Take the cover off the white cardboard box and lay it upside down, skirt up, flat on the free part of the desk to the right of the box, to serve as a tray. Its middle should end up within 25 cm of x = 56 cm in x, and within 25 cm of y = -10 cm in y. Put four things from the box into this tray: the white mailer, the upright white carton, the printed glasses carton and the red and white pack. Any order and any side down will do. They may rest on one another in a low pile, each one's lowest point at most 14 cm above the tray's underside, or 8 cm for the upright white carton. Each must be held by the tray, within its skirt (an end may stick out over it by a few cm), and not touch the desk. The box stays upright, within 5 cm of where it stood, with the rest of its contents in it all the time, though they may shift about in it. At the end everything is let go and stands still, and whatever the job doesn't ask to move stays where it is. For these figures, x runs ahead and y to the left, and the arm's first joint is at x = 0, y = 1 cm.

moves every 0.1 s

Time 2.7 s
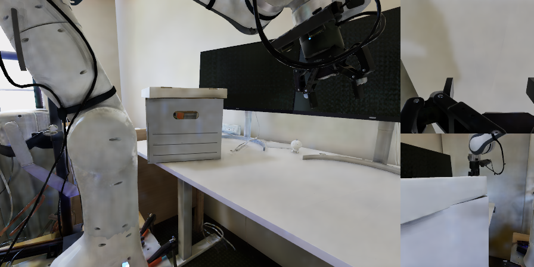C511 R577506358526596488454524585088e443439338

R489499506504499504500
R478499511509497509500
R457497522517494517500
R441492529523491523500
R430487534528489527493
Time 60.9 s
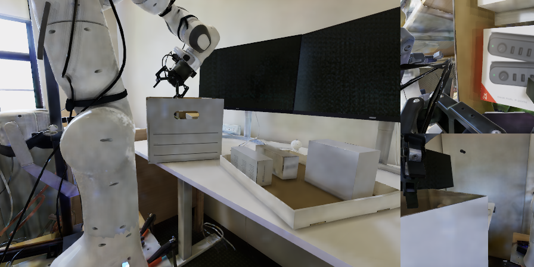C511 R455500469433574502574566515088e448439361

R498491510503500505500
R498490510503500504500
R499491508503500504500
R500493506502499502500
R500495504
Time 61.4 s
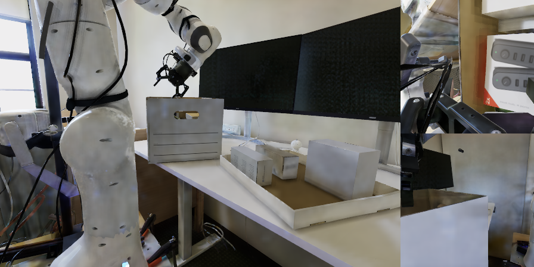C511 R454498471430572505571568516088e450439361

R499497502
R499499500
hold
R500501497
R500501497
R500501497
R500501497
R500501497
R500501497
R500501497
R500501497
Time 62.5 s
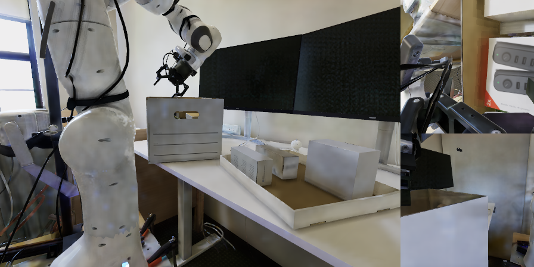C511 R454498472430571504571568517088e451440362

R501501498
R501501498
R501501498
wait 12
R478504499500501503500
R456510497499501506500
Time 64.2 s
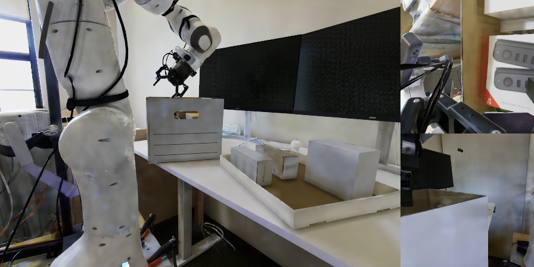C511 R454498471430572504571568517088e450440361

R442513494499501508500
R437515491499500507500
R448513491500501504500
R460511494
R473510498
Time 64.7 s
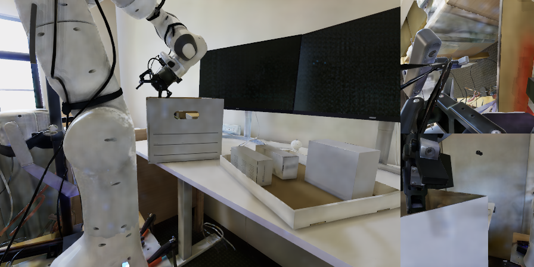C511 R434503466425566501565574516088e440440358

R481510501
R488512504
R492514507
R493515507
R494516508
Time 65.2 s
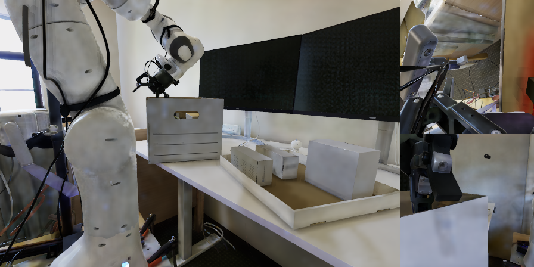C511 R432506465425566502566574516088e436441356

R507516510
R520516511
R531517513500501502500
R540518514499501503500
R535516512
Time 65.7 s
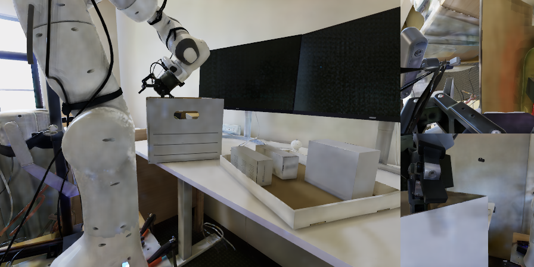C511 R439507467424565504565575516088e440440358

R527514511
R515503508
R507493506
R515488505500499496500
R525483504500499495500
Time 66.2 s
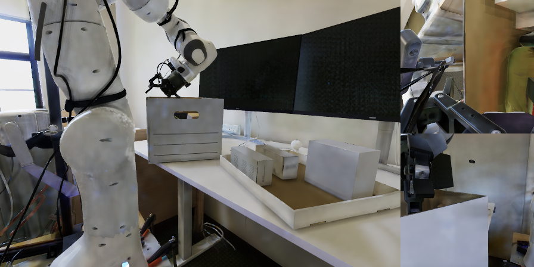C511 R444507468423564504564575516088e446440360

R544489509501500491500
R559496514502500489500
R564503518502500490500
R563509523503500492500
R548511523503499495500
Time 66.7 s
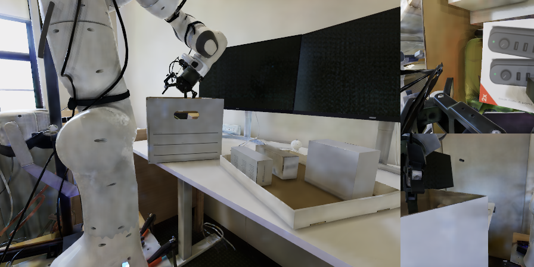C511 R464507469435576505576563516088e452440362

R533512522503499498500
R517507519
R507503516
R501500514
R499498514
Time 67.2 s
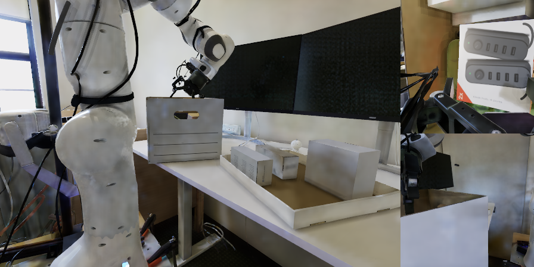C511 R473510472436577505576562518088e460440364

R499498513
R499499513
R499500511
R499500508
R500500505
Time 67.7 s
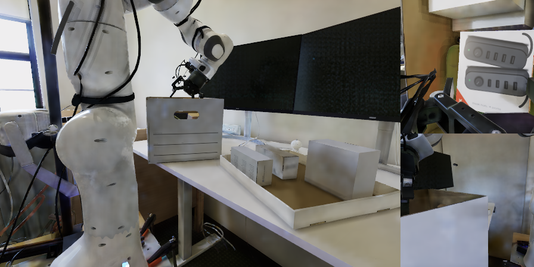C511 R472510474437577506577561520088e461440365

R500500502
hold
hold
hold
hold
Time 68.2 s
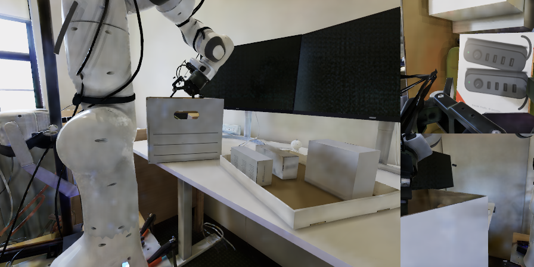C511 R472510475436577506576562519088e463441365

hold
hold
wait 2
R506511500500500498500
R511522501
R509532502
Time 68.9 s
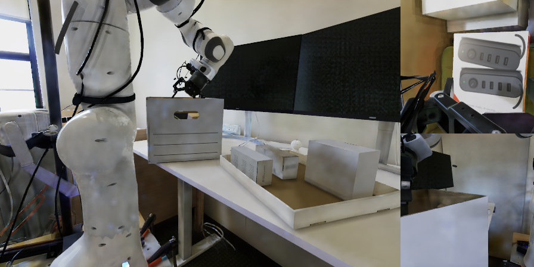C511 R474512475438578506578560518088e463441365

R505539501500500502500
R495538500500499505500
R487534498500498507500
R485526497500498508500
R486519498501498509500
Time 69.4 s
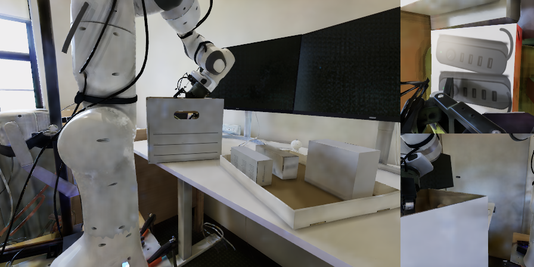C511 R473523474435576504575564515088e467442367

R483511499501498510500
R481505499502499510500
R476501498502499510500
R473499496501498511500
R472497493501497510500
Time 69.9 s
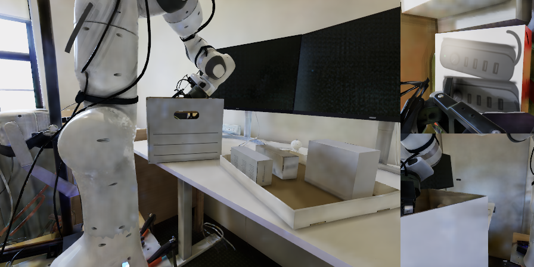C511 R469524475429570505570570514088e469442367

R473495492500497509500
R477490491500497509500
R481484492500498509500
R484477494500498510500
R486471496499499511500
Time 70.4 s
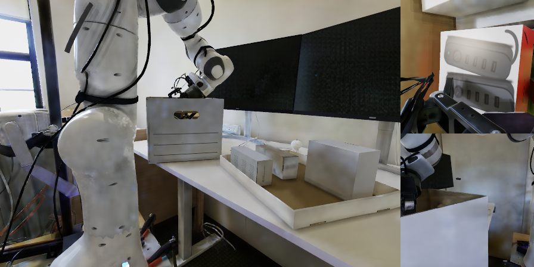C511 R463520474424564503564575514088e469442367

R487466499499499511500
R488464501499500511500
R488466501499500510500
R489470501499500509500
R492479500500500508500
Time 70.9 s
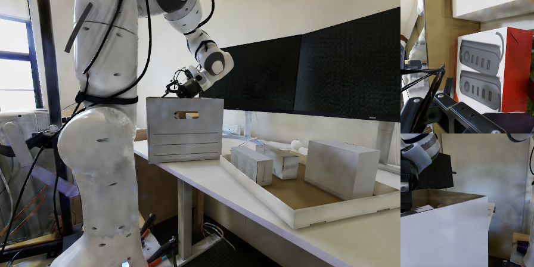C511 R460511474419559502559580513088e469442367

R494485500500500506500
R496489499500500505500
R496490498500499505500
R496490498500499505500
R496491498500499505500
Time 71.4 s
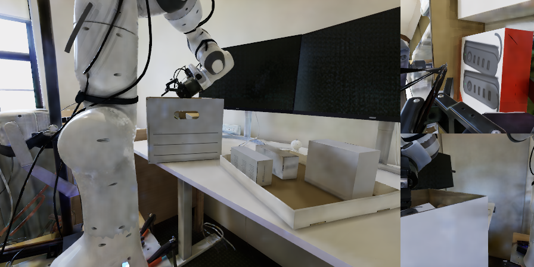C511 R459510474418558502557581513088e469442367

R497492499500500505500
R498495499500500504500
R499498499
hold
hold
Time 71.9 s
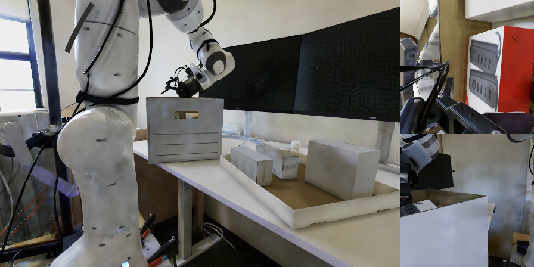C511 R459508474416554501554583513088e469442367

hold
hold
hold
R500500501500500499460
R500500501500500499460
R500501500500500499460
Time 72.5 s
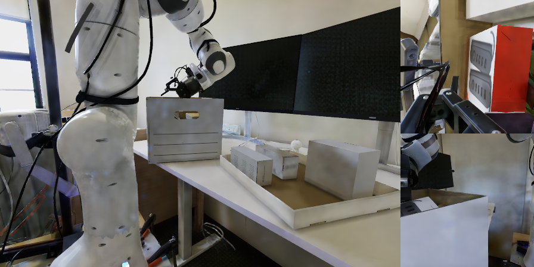C511 R458508474416554501554583513071e470442367

R500501500500500499460
R501501500500500499460
R501501500500500499460
R501501500500500499460
R501501500500500499461
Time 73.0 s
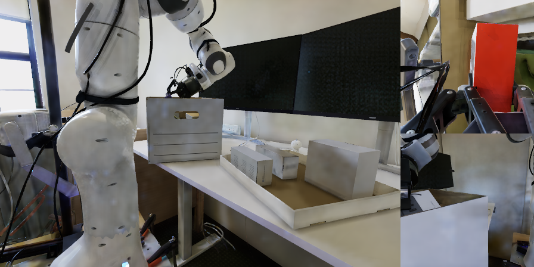C511 R459508474416554501554583513038e470442367

R500501500500500499462
R501501500500500499462
R501501500500500499462
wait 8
R506488498502500491490
R512475495504500482490
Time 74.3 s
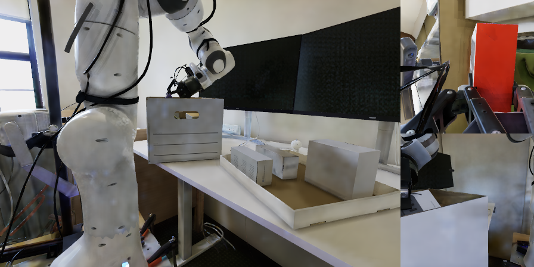C511 R459507474418557501556581514038e467442367

R518458490507501471490
R521445484509502464490
R522435475511502459490
R523430468512502456490
R530437457512501460490
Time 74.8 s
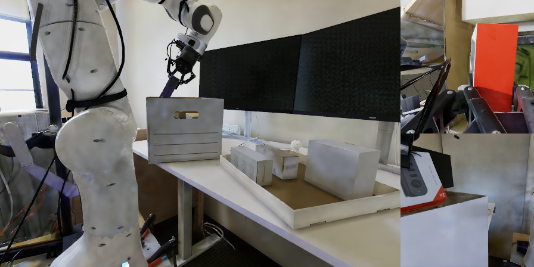C511 R467486471451586513586546520038e445440360

R536447448511500466490
R548468435507499477490
R557486427504497487490
R563500423502496494490
R564506424502496498490
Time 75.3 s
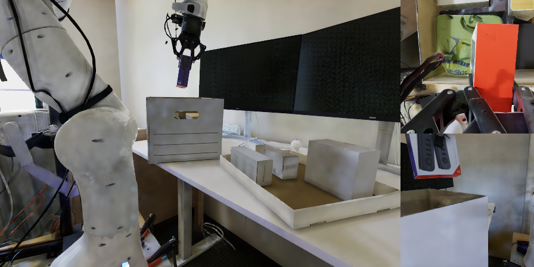C511 R486472449479596521596516521038e425443351

R562508425502495499490
R559509425502495499490
R555516427501495499490
R552523428501495499490
R548535431501495499490
